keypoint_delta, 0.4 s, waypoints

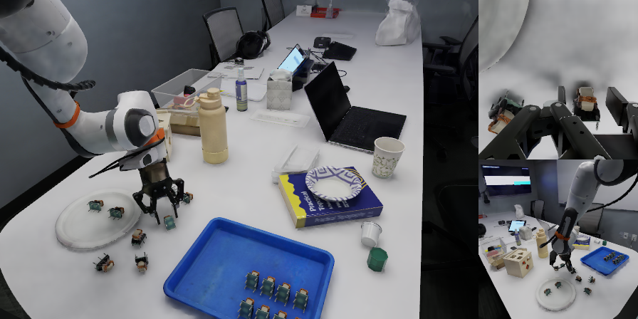R -224 618 636, 15 94 -30, 88 2 48, 46. Camera 641, -2 56 83, 100 4 0

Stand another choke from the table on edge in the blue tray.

R500500501536503525464501487
